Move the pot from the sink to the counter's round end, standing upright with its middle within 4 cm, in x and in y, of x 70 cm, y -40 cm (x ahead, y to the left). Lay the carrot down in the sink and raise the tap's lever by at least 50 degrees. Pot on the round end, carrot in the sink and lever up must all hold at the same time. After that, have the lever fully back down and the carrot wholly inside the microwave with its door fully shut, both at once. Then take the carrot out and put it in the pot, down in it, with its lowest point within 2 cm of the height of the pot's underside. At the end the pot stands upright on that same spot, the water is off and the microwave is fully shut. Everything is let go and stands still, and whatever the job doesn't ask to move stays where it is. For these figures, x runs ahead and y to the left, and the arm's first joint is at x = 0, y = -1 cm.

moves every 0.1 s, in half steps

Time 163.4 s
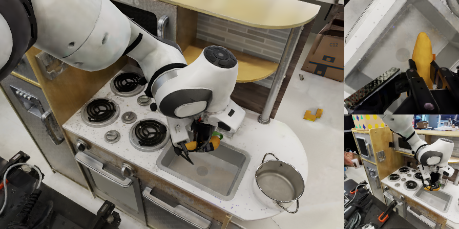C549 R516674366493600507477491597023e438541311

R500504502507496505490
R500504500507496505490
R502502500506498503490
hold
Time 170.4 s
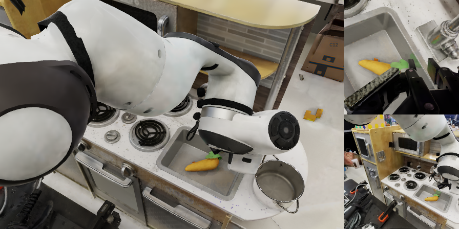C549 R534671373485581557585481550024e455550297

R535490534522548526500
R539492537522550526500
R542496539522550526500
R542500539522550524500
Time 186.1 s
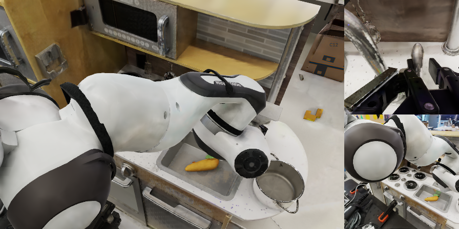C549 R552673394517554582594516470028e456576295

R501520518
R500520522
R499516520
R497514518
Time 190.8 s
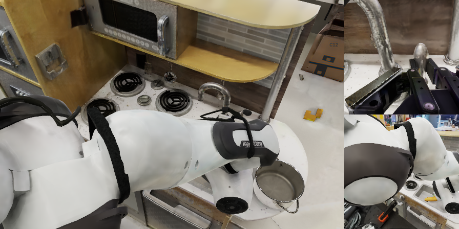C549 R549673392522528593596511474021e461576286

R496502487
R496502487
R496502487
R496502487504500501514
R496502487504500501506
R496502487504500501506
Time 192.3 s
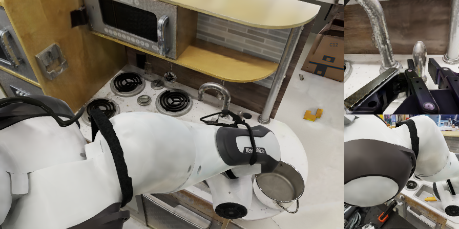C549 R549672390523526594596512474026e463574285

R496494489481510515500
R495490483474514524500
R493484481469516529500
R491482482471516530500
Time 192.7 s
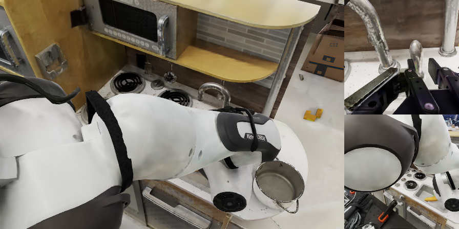C549 R549671388526537589593517467026e463567286

R489484482471514528500
R488492486480510521500
R487500490486506514500
R491506492490502509500
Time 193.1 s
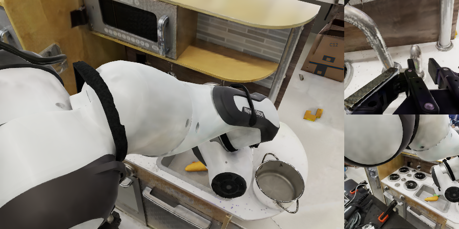C549 R548668386527546585590521461026e462560288

R493510493493502507500
R496510497495502507481
R498506500495502507481
R499502504495500505484
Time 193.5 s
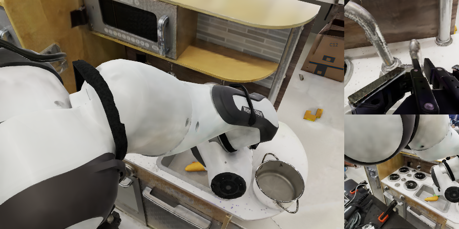C549 R547670385526548584589522460010e462559288

R499500506497500504494
R501500506
R501500504
R504502501
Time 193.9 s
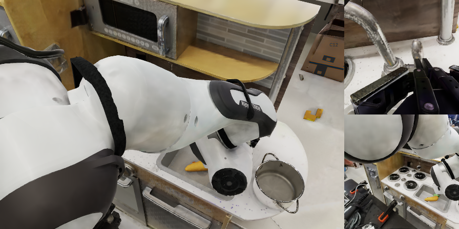C549 R547669385525549583589523460007e462559289

R504502501
R504502501
R504502501
R504502501
R513504520
R522508540
R524510549
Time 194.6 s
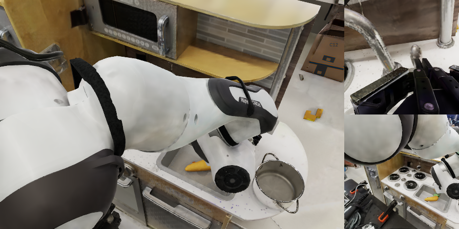C549 R549668388525549584589523460007e461561289

R522516550
R519522546
R520526540
R525528534
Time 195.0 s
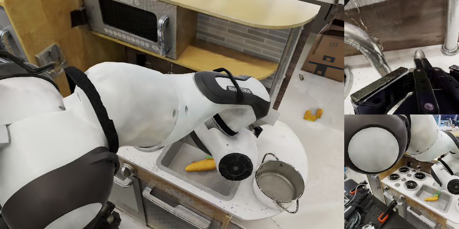C549 R550669394524550583589523460007e458569293

R527528531
R524524524
R516524515
R507522507
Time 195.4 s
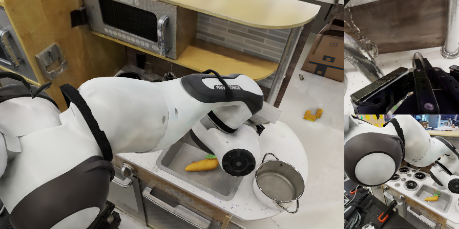C549 R553672397525550583589523460007e455578295

R504520501
R503520496
R501518496
R499518496
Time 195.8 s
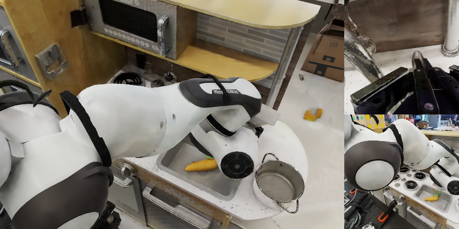C549 R553674397525550583589523460007e454581295

R497518495
R497518495
R497516495
R497516495
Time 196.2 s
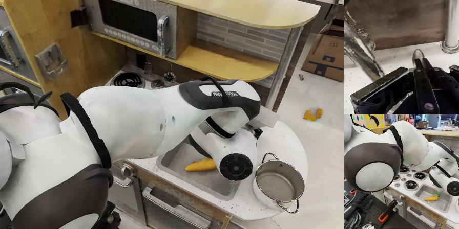C549 R552675396525550583588523459007e454581295

R499514496
R500512498
R500512498
R500512498
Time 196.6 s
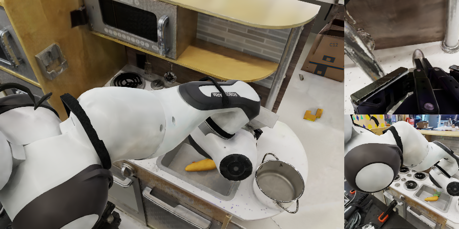C549 R552676396525550583588523459007e454582295

R498510498
R498510498
R498510498
R498510498
R489484480
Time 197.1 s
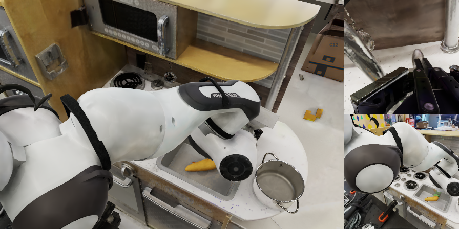C549 R552676396525550583588523459007e455581294

R480458462
R456434432505508505510
R434408410506516515510
R414404405507520521521
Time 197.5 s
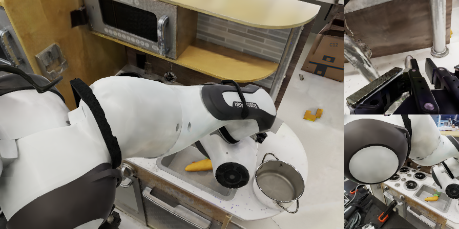C549 R556666390533544584585525454019e460568291

R398444420499510520513
R357490418494506527511
R370512442492500521500
R396486444497506518500
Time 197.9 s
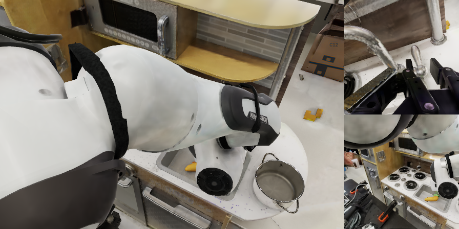C549 R545664382533548582579534448031e464550284

R429464454500506510500
R441450452503510509513
R447446451505510509513
R449450453505510509510
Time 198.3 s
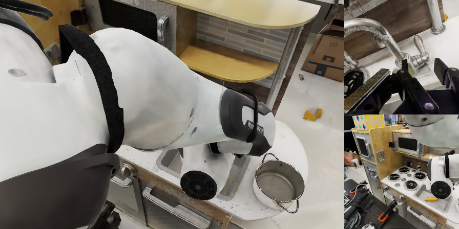C549 R538662376535549580573539444043e464542281

R452452458505508507500
R457456465505506505500
R460460471506504503500
R466462474504504501500
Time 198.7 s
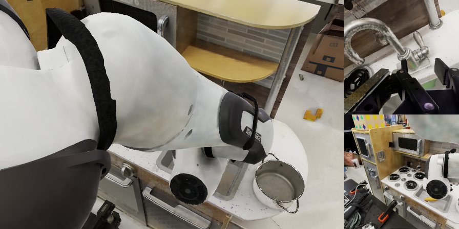C549 R535659372535550579569543442044e463537278

R467464476504504501500
R469464479504504501500
R471462479506504501500
R477466482
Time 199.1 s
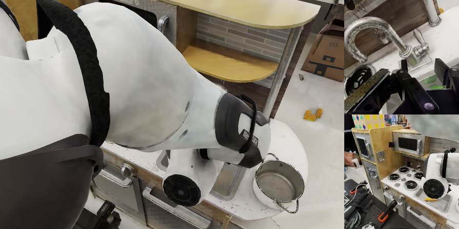C549 R532658370536551578566545440044e463534277

R480468485
R484472489
R485472491
R485474493
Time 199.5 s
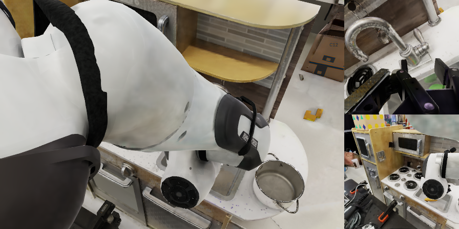C549 R532657370536550579566546440044e463532276

R487474494
R487478492
R489486492
R491494494
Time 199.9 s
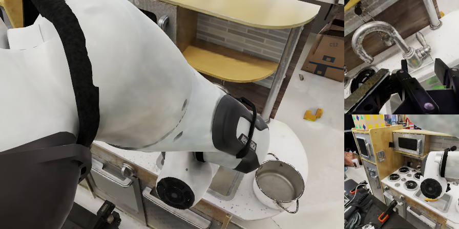C549 R531654369537549579567545441044e462530274

R494500499
R498504502
R502504502
R504504503
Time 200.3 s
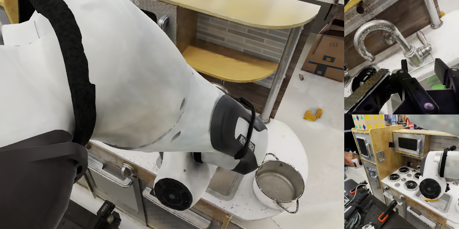C549 R530654368537548579567545441044e462529274

R504504503
R504504503
R504504503
R504504503
R504504503
R504504503
R504504503
R504504503
R504504503
R502504502
R502504502
R500504502
hold
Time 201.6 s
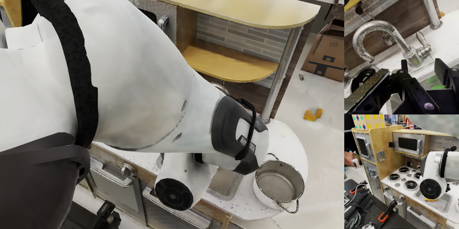C549 R530654368537548579567546441044e462529274

hold
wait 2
R498498502498498498500e497498504
R493498503495494495500e495496505
R487496508492486489500e492492509
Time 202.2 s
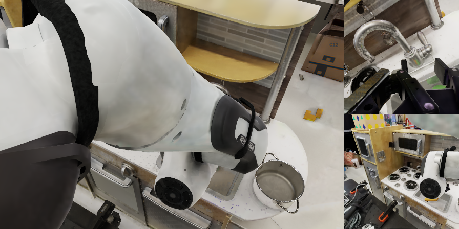C549 R530654369537548580568545442044e462530274

R478494511486476484500e488486514
R469490515482466477500e483480519
R463486516477456470500e476474524
R457480517474448463500e469466529
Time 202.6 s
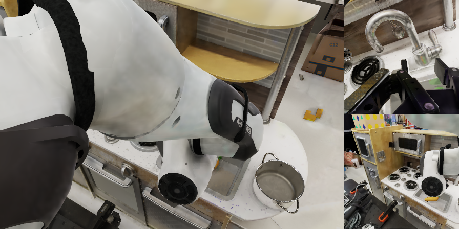C549 R526654373529549582581532451044e461529277

R450474518470442459500e464458533
R444470517467436454500e458452536
R439468514464430447500e452448535
R435466512463424443500e447444536
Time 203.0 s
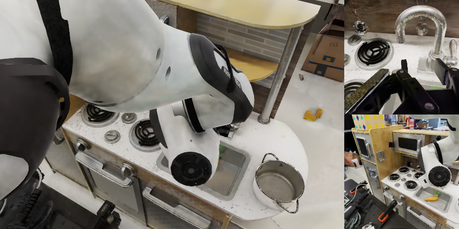C549 R519651379515555582598506479044e456526282

R434464507461420439500e444442533
R433460503462416437500e440438531
R435456502462412435500e437438528
R438452498462410433500e433436526
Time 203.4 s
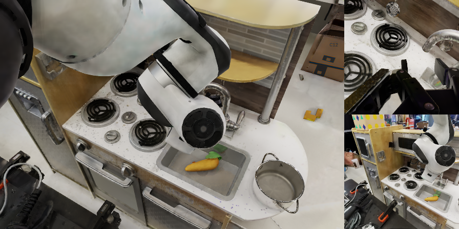C549 R510646384500566575594474523044e449520288

R440450496463408429500e431436523
R442446495465408429500e430436519
R446442493465406427500e429436515
R450438494467406428500e428438508
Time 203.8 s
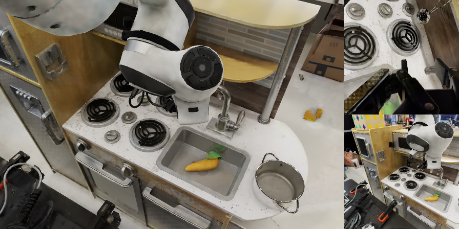C549 R502639389493579561557453567044e441514292

R455434493469408430500e428438504
R457432493471408430500e429440501
R459430493473410433500e432442497
R461430494472412435500e432444493
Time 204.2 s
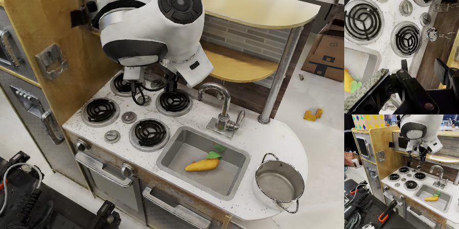C549 R496630393496588548502452588044e432508295

R464430494474416437500e437448488
R466430495475420439500e439450486
R468430495479424442500e444452483
R470434495480428446500e447456479
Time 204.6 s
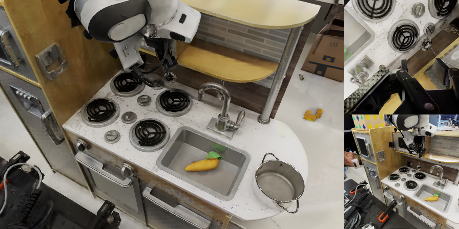C549 R490620398505592538454468583044e424503295

R473436494482434450500e451458478
R475442492483440455500e457462477
R477446490484448459500e461466477
R480454489488454464500e467468476
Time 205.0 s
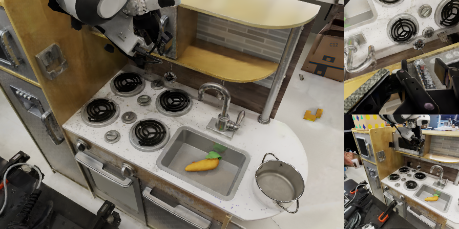C549 R486612401515593534427487567044e418499294

R484460485489462470500e471472477
R489468482492470476500e477476480
R495476479493478483500e483480481
R500484478496486487500e488484484
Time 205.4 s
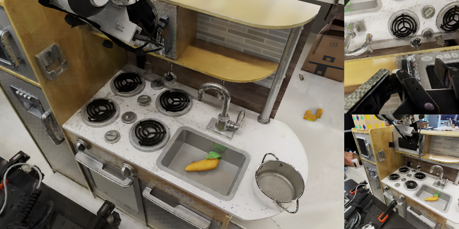C549 R484608403519592534417496556044e416498293

R504490476497492491500
R504492476497496493500
R504492476497496493500
R504492478497496493500
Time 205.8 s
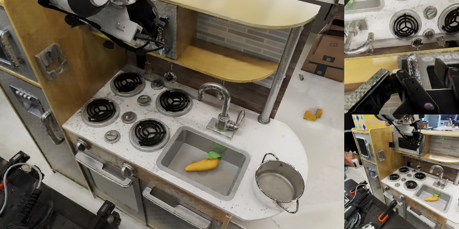C549 R484608402520592533416499555044e415497292

R501492482
R498494486
R497496491
hold
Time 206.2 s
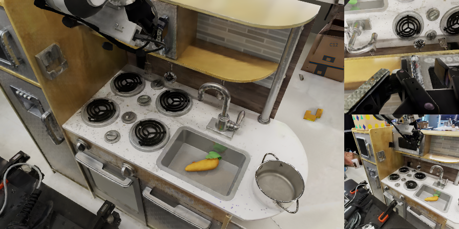C549 R484607399521592533416500554044e415496291

hold
R501502504
R503502505
R503502505
R503502505
R503502505
R503502505
R503502505
R503502505
R503502505
R503502505
R503502505
R503502505
R502502502
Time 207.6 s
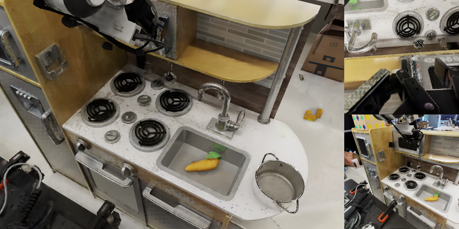C549 R484606399521592533416501554044e414496291

hold
hold
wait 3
R511500518
R522502538
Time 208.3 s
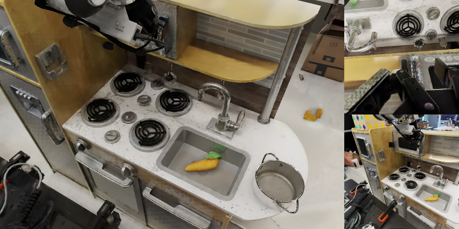C549 R485606401522592533416501554044e415497292

R530504552
R535508556
R529510547
R524508536
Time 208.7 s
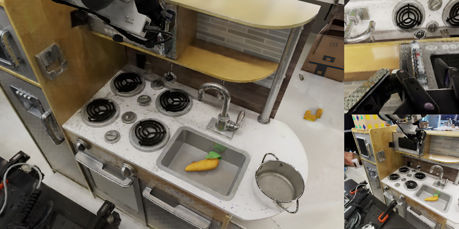C549 R489607408523591534415502553044e417501296

R515506521
R507504509499502506500
R502502502499502506500
R498500500499502506500
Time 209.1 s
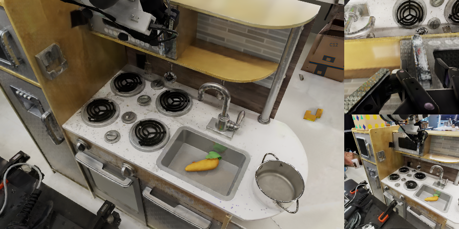C549 R491607410523591534415502553044e418503298

R496500499499502506460
R494500499499502506460
R494500499499502506460
R494500499499502506469
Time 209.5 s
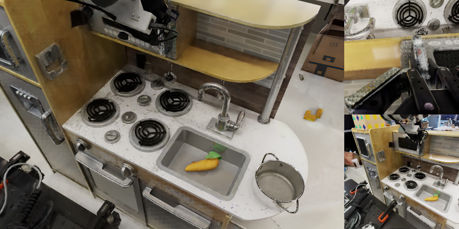C549 R491607410522592533416501554020e418503298

R496500501499500504479
R498500500500500502481
R498500502502500502481
R498500502502500500481
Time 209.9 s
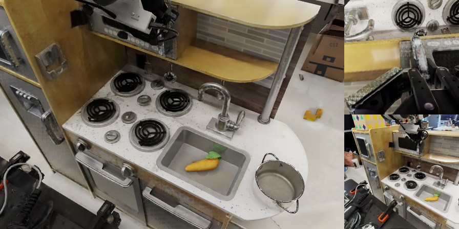C549 R490607410521592532416500554019e419503298

hold
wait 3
R481500479500510500490
R465500456498518502490
R444500434498528502490
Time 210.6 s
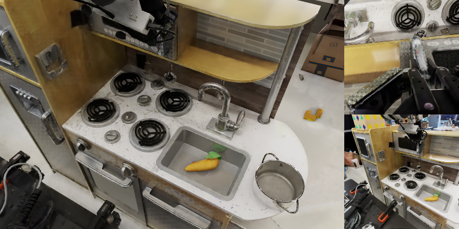C549 R489607408521593532418499557019e417502297

R426500419498536502490
R428500421496534499490
R418500422496534499490
R411500423496532499490
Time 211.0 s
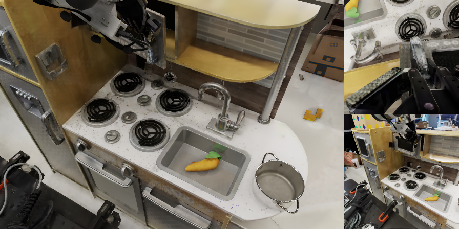C549 R481607399525593526429499570019e410496293

R416500432496528499490
R409500435498528500490
R401500437498528500490
R408500444498524500490
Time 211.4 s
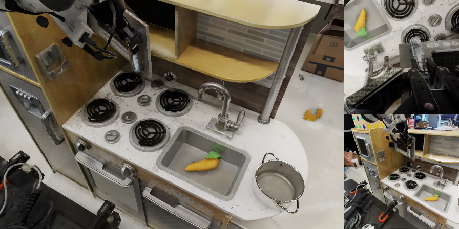C549 R472607391528594521441499581019e404492288

R399498447496524501490
R391498450495526503490
R398498457496524501490
R393498462496524501490
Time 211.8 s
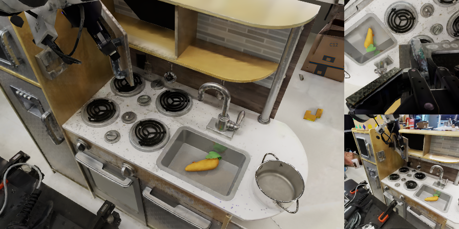C549 R461607385529595515455499589019e400488283

R388498467498526502490
R397498473498522500490
R394498481500522500490
R391498484500524500490
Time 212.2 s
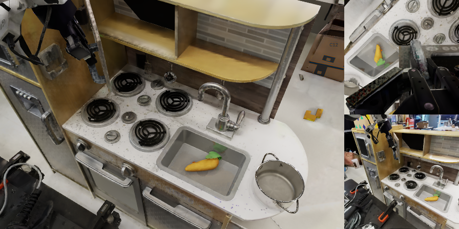C549 R448607381528596509469500595019e397486279

R404496490500520498490
R403496496500520498490
R409496501502520498490
R416496505502518498490
